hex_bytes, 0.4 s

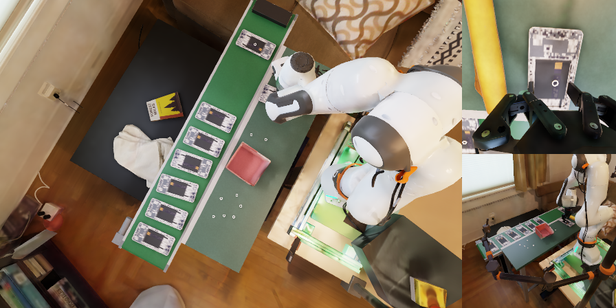R 201 1095 342, 0 100 0, -40 0 -92, 61. Camera 1407, 0 100 10, 100 0 0

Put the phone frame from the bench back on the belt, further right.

80280584680080080000F
